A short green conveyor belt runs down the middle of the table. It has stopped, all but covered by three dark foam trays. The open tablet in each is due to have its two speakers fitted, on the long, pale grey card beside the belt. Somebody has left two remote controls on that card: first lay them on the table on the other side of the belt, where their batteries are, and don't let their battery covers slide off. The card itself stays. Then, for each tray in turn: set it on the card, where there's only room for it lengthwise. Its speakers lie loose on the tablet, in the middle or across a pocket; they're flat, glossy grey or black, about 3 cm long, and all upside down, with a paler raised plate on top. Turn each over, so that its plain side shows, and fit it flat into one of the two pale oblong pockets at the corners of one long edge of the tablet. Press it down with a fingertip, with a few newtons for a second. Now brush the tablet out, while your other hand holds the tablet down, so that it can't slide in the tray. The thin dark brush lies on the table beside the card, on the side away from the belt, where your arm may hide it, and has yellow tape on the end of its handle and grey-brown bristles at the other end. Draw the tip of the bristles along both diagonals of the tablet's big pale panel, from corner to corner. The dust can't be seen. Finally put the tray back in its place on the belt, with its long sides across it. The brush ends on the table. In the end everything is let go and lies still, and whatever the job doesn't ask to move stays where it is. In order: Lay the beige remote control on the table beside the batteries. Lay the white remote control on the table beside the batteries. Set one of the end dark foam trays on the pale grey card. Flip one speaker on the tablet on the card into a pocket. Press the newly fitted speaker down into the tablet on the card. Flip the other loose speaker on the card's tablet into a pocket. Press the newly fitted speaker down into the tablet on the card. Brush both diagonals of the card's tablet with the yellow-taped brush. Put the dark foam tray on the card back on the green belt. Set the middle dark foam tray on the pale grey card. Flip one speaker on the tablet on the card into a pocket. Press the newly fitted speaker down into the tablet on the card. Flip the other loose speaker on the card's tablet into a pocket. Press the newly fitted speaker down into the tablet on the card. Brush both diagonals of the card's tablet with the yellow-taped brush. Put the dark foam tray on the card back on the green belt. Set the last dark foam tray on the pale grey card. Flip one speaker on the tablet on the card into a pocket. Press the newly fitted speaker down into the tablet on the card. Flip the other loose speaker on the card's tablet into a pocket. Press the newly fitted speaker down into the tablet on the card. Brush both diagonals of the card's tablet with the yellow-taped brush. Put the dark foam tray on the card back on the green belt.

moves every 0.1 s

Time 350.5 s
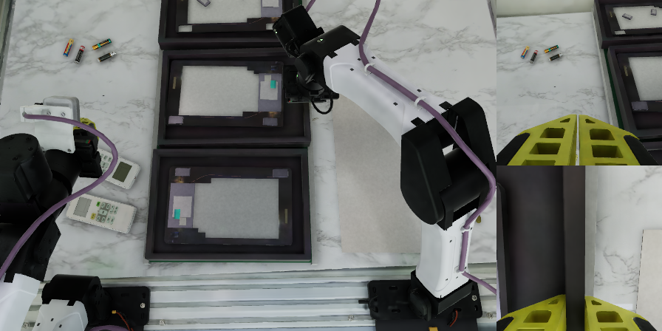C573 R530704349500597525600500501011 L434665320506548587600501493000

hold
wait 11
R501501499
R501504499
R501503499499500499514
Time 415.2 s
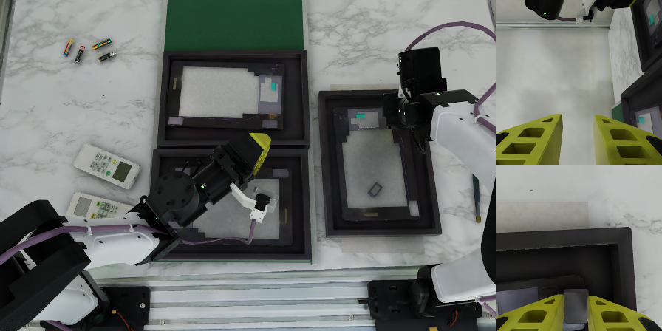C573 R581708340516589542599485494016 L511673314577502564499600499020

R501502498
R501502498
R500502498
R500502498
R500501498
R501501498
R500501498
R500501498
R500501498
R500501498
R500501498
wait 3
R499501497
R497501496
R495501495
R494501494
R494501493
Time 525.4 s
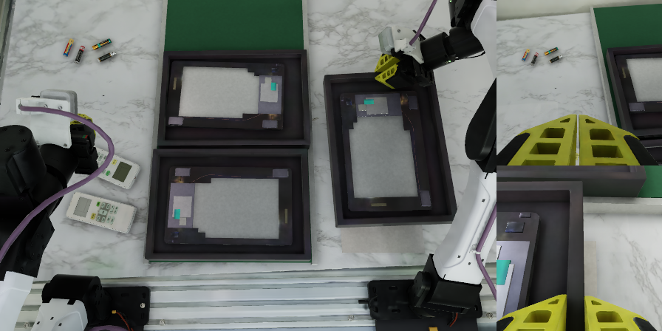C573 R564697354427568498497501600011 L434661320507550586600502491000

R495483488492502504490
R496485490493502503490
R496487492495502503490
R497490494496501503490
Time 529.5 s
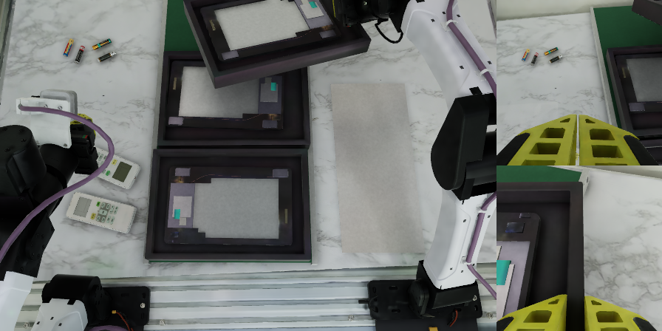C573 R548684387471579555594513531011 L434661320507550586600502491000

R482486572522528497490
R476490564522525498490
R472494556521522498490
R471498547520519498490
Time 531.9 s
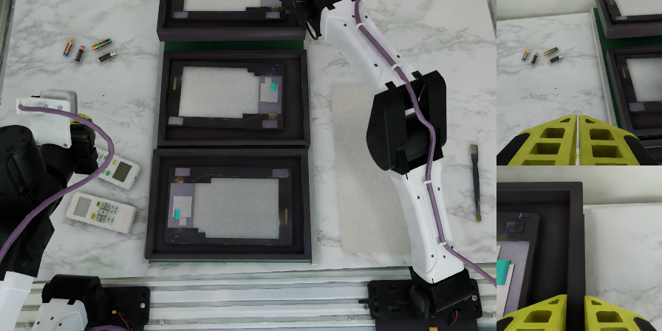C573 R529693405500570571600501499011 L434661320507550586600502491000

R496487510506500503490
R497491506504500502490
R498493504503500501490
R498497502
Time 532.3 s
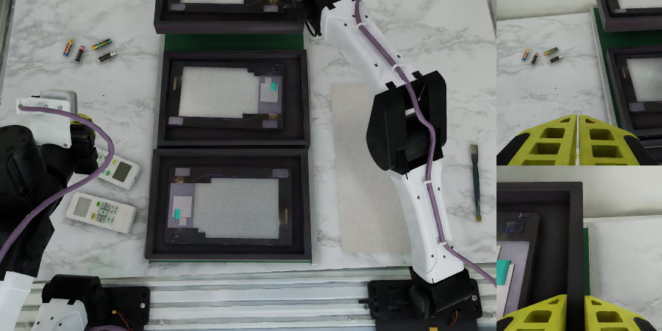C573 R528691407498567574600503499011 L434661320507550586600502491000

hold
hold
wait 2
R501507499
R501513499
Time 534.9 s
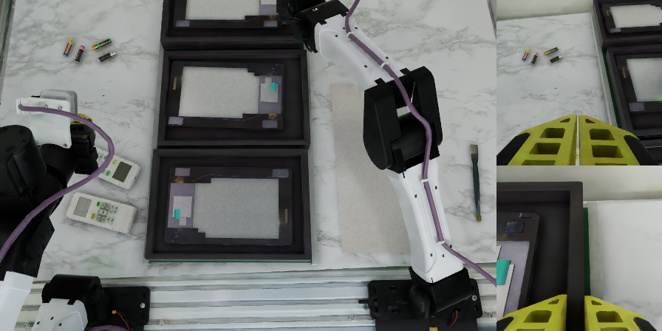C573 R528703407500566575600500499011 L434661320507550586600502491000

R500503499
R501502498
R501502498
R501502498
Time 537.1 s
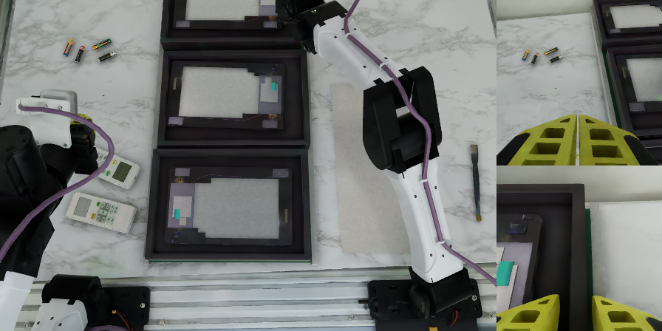C573 R528703407500565576600500500022 L434661320507550586600502491000

R502506498
R504507498
R504507498
R504507498
R504506498
R503497499
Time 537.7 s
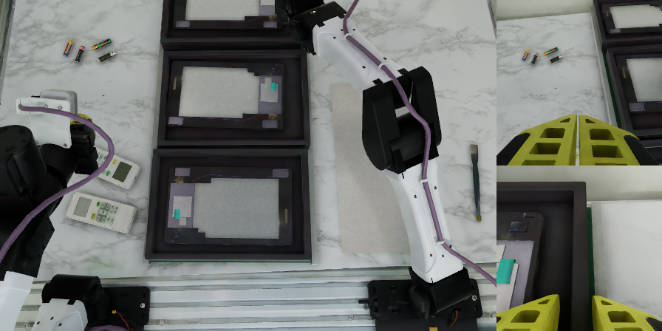C573 R528704407500566575600500500022 L434661320507550586600502491000

R503488499
R502478499
R502468500
R507449495499499500538
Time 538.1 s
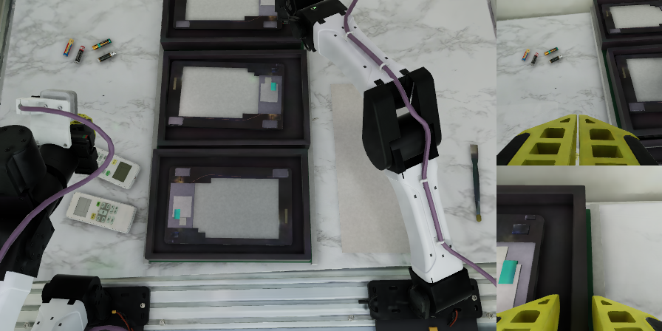C573 R528701407501566575600500500031 L434661320507550586600502491000

R512437487499499500538
R527442465498498500520
R537442448499496500500
R547449437499495501500
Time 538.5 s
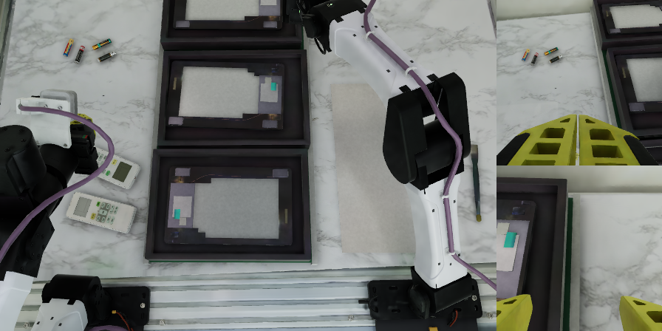C573 R533693397502571571600497500059 L434661320507550586600502491000

R547451444503494503500
R544457447504493504500
R540462446503492503500
R538464445502491503500
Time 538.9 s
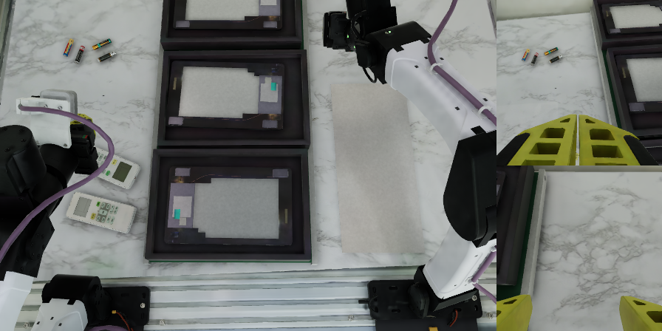C573 R553682374500573569600498502059 L434661320507550586600502491000

R538464443502491503500
R536466444502491503500
R535471443500491502500
R524481454498491501500
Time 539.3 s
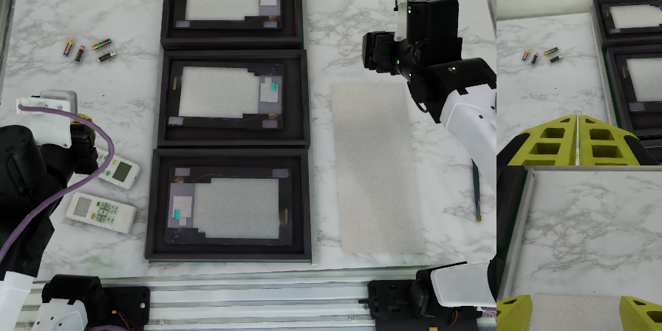C573 R567672357497570572600499504059 L434661320507550586600502491000

R515490462496491501500
R504499476496492501500
R499503483495493501500
R496501488496494501500
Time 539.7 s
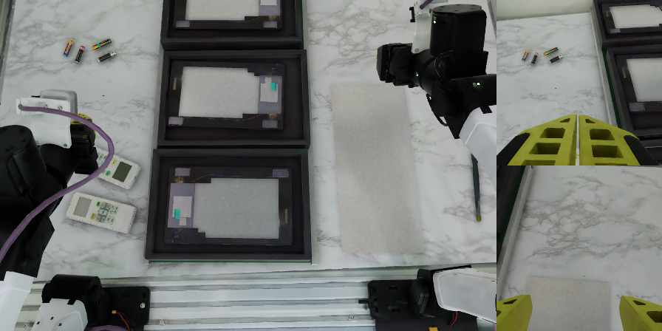C573 R570671352495571570600498508059 L434661320507550586600502491000

R497498491498495501500
R498497492498496502500
R498497492499496502500
R498497493499497501500
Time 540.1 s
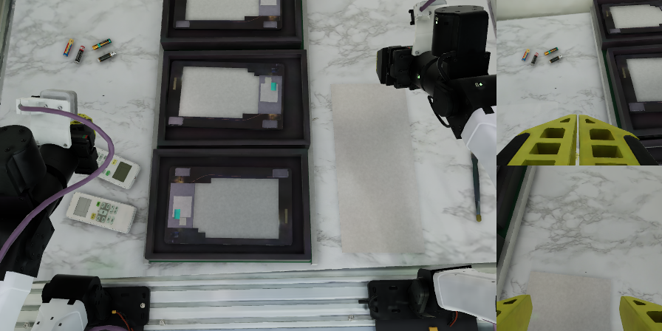C573 R570671351493572569599499510059 L434661320507550586600502491000

R498496495
R499499498
R499501499
hold
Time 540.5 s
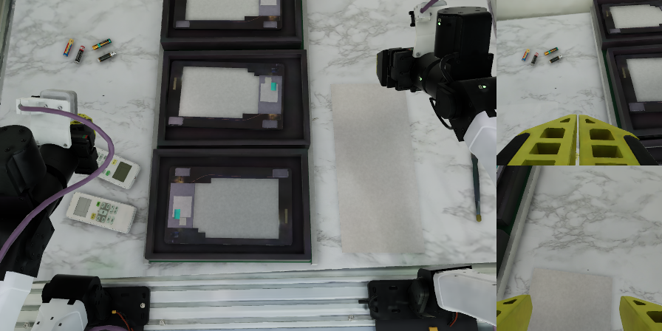C573 R569670349492572569599500512059 L434661320507550586600502491000

hold
hold
hold
hold
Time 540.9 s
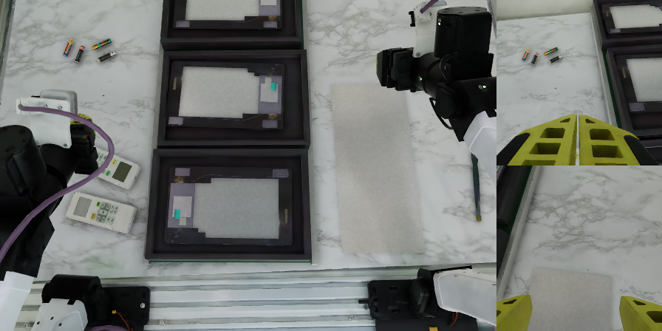C573 R569670349492572569599500512059 L434661320507550586600502491000

hold
hold
hold
hold
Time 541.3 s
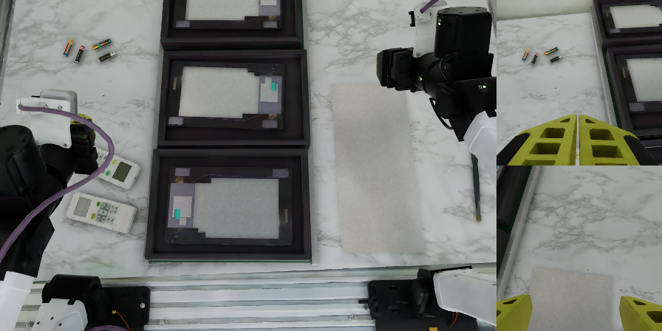C573 R569670349492572569599500512059 L434661320507550586600502491000

hold
hold
hold
hold
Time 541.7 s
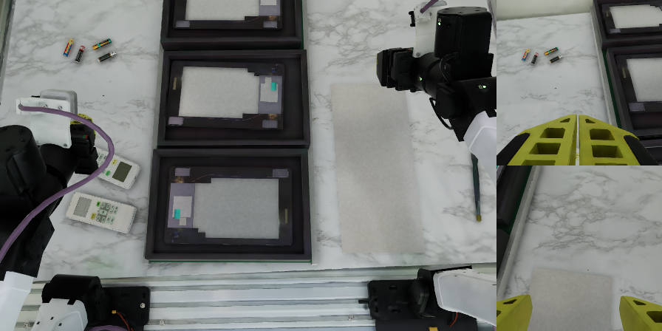C573 R569670349492572569599500512059 L434661320507550586600502491000

done
